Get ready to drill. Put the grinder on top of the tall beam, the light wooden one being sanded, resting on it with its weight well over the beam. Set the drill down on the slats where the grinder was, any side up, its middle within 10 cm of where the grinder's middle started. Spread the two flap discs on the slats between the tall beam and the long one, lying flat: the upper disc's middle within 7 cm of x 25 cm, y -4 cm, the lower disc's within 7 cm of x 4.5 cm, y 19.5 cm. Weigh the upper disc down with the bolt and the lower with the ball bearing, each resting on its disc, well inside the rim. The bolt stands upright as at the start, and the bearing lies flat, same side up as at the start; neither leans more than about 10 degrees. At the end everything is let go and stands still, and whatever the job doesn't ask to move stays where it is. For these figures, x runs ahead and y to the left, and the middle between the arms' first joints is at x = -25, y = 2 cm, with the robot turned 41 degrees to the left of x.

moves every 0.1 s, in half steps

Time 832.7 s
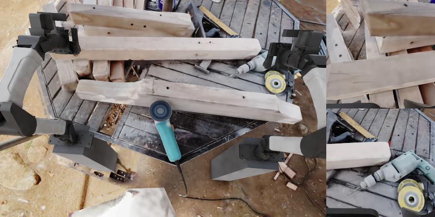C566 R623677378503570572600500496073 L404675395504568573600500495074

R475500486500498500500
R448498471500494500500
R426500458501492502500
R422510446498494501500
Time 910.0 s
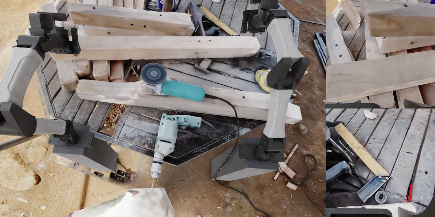C566 R614696444495574567600500508052 L404675396504568574600500495074

R503538528507498501460
R505560536509498500462
R507580535506498499483
R509568525504496500505
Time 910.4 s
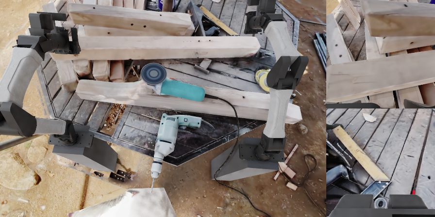C566 R614701449495570571600500508002 L404675396504568574600500495074

R507556510504498500505
R510552493
R509538486
R509516486
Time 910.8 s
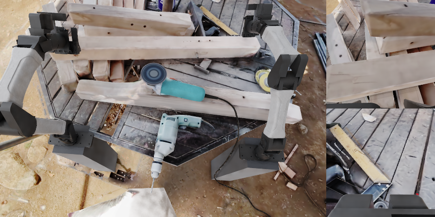C566 R614706450495568573600500508002 L404675396504568574600500495074

R510518477495498498500
R511518465493498499500
R510518459493498499500
R511518451488498499500
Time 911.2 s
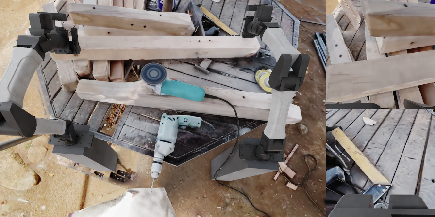C566 R614706450495564576600499508002 L404675396504568574600500495074

R512520449486498498500
R512520446484498499500
R511522440481498499500
R513522434479498500500
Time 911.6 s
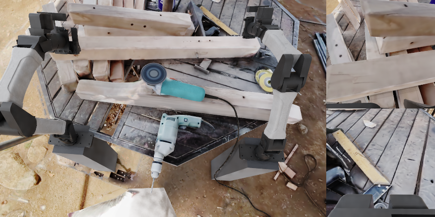C566 R614705449495562578600499508002 L404675396504568574600500495074

R512524437478498498500
R512528442477498499500
R511530444477498499500
R511530447477498499500
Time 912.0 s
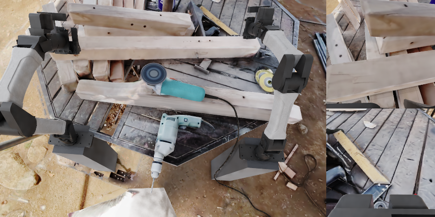C566 R614705448495561579600499508002 L404675396504568574600500495074

R511530447477498499500
R511530447477498499500
R511532447475498500500
R509534452477498499500
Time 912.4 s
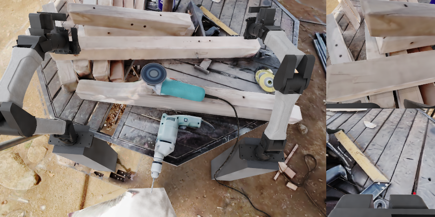C566 R614704447494562579600500508002 L404675396504568574600500495074

R507538458477498499500
R505538461477498499500
R505538466478500498500
R504536469479500500500
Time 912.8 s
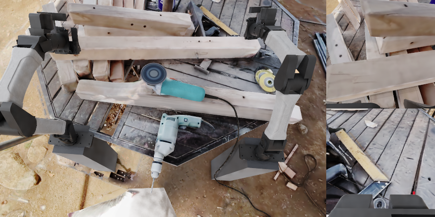C566 R615703446493562578600499509002 L404675396504568574600500495074

R504536469479502500500
R503536471481502499500
R504534473481502499500
R503534476484500499500
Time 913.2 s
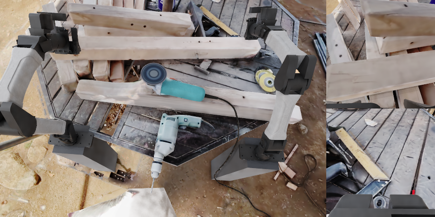C566 R615703445493563577600499509002 L404675396504568574600500495074

R501534477484500499500
R501534477484500499500
R501534477484502499500
R501534477484502499500
R501534477484502499500
R501534477484500499500
R501534477484500499500
R501534477484500499500
R501534477484502499500
R500500500500500500500
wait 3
R500502504
R500506513496500500500
R500510525490500498500
R499518537487502500500
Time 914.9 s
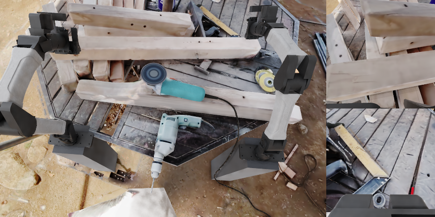C566 R615703444493568573600500510002 L404675396504568574600500495074

R496530547488502499500
R495532550493502499500
R494528544
R493520538
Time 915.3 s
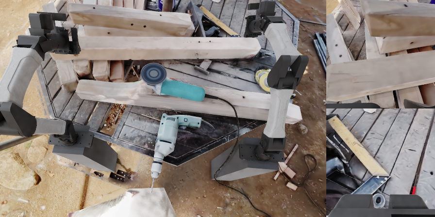C566 R615706447493574567600500510002 L404675396504568574600500495074

R491516534509500500500
R491514534509500500500
R493514533509500500500
R491514534509500500500
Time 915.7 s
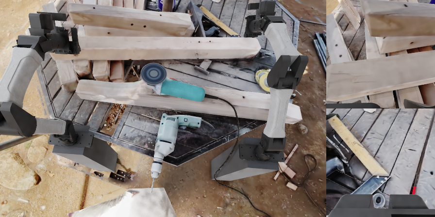C566 R615706447493574567600500510002 L404675396504568574600500495074

R491514534509500500500
R493514533509500500500
R493508529509500500500
R494504523509500500500
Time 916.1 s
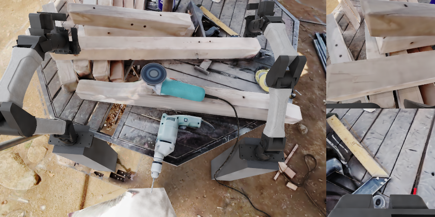C566 R615707448493574567600500510002 L404675396504568574600500495074

R494504523509502500500
R496504522509502500500
R496504522509502500500
R499502523509502500500
R499502523509502500500
R498502522509502500500
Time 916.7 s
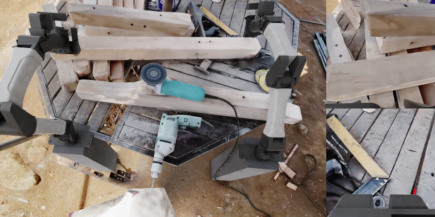C566 R616707449494573568600500509002 L404675396504568574600500495074

R499502519507500501500
R496498509
R495488498
R495484494
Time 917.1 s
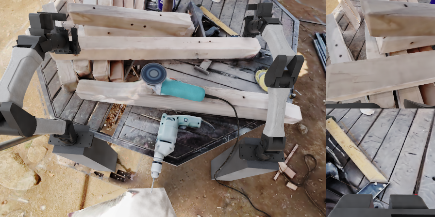C566 R616710452495572569600499509002 L404675396504568574600500495074

R495484494
R495484494
R496484493
R496486493
R496486493
R497486495
R497486495
R499496485
R500506475
R500510466
R500514457
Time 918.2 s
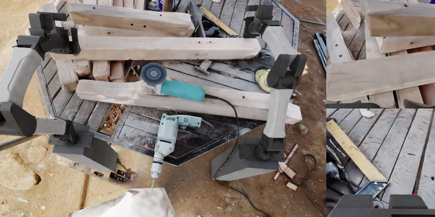C566 R616709451495570572600499508002 L404675396504568574600500495074

R501514454494500501500
R500514453494500501500
R500514453492500502500
R502514452492500502500
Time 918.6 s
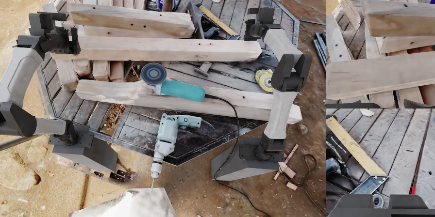C566 R616709445495569573600498508002 L404675396504568574600500495074

R500514462492498502500
R500516470492498502500
R498506488490498503500
R499496498490498503500
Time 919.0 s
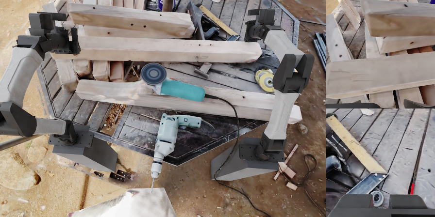C566 R616708443495569572600498508002 L404675396504568574600500495074

R497486508492498502500
R496482522
R498486526
R498488526
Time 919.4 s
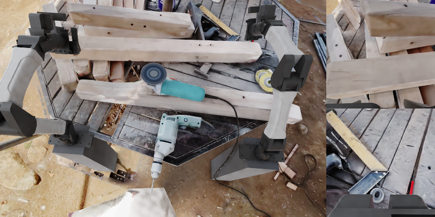C566 R616707443495574567600499508002 L404675396504568574600500495074

R498490522507500501500
R498488526510498502500
R498484530512500501500
R497484533513500502500
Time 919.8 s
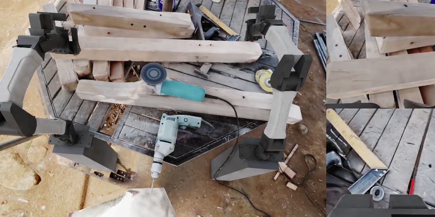C566 R616707443495575566600499508002 L404675396504568574600500495074

R499486528512500501500
R497488520510500502500
R498490517510500502500
R498490517508500503500
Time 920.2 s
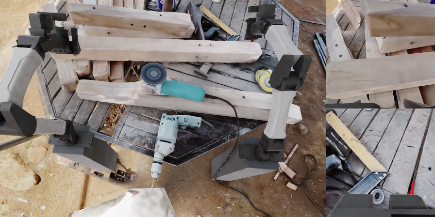C566 R616707444495573568600499508002 L404675396504568574600500495074

R498492514507500501500
R500496509
R501496506
hold
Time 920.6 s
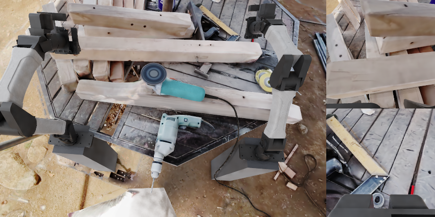C566 R616706446495572570600499508002 L404675396504568574600500495074

hold
hold
R499472498504500500527
R499442498511500499527
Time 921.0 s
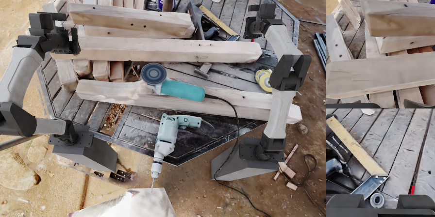C566 R616706446495572570600499508023 L404675396504568574600500495074

R477416478512506501515
R455390458512512501500
R439384439507516501500
R434390426504520498500
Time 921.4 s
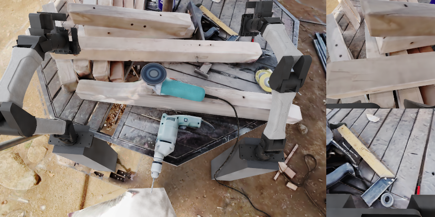C566 R607697444495568573600501506030 L404675396504568574600500495074

R443416417496524497500
R478458423489524497500
R487486419482526496500
R485496411480528497500
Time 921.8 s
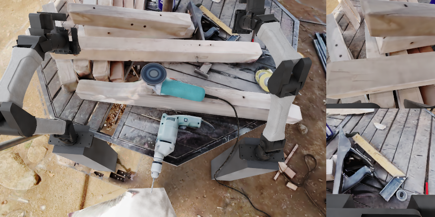C566 R596689438498568574600503500030 L404675396504568574600500495074

R477490399481530494500
R483478412487524496500
R475472414493522495500
R477478413494524497500
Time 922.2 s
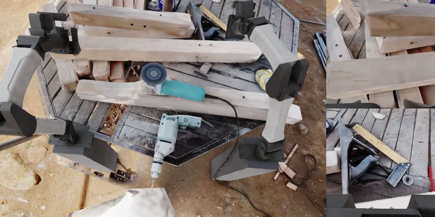C566 R587690428504571570600502492030 L404675396504568574600500495074

R478488406493528495500
R493488422495524494500
R488494421495524496500
R487498419497526495500
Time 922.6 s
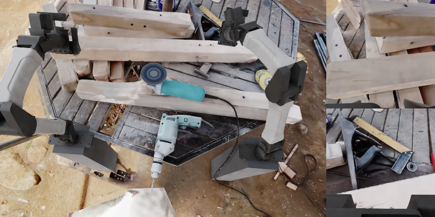C566 R579693420509573568599502484030 L404675396504568574600500495074

R480500411497528495500
R491492428499524494500
R489492427500522496500
R491494423500526496500
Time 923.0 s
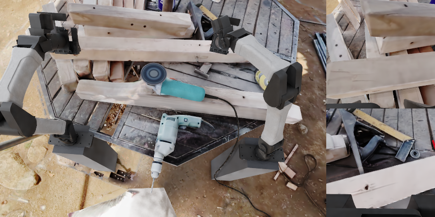C566 R571696411514573567597502477030 L404675396504568574600500495074

R488500413499528494500
R499494428499524494500
R492496425499522494500
R494500424499524494500
